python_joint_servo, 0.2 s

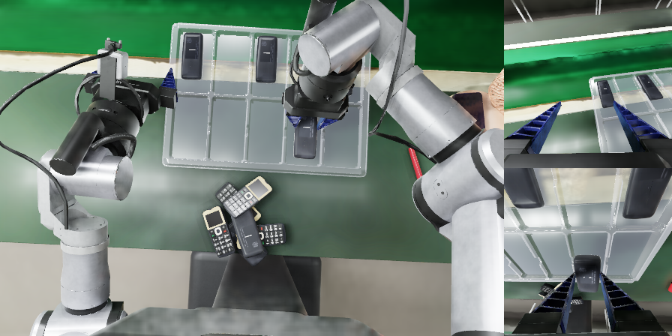R joints -66 -27 57 -59 -74 90 -48, 358 -106 65, -23 5 -97, -3 -100 -5, 47. L joints 3 9 1 -119 13 53 96, 447 230 127, 82 -10 -57, -13 -99 -2, 103. Camera 218 5 854, 5 0 -100, 5 -100 0
right.servo_j([-1.156, -0.464, 0.990, -1.022, -1.299, 1.572, -0.831])
right.gripper.move(0.047)
left.servo_j([0.048, 0.151, 0.021, -2.072, 0.220, 0.928, 1.677])
left.gripper.move(0.103)

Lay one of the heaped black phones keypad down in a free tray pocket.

right.servo_j([-1.160, -0.467, 0.997, -1.020, -1.296, 1.571, -0.835])
right.gripper.move(0.030)
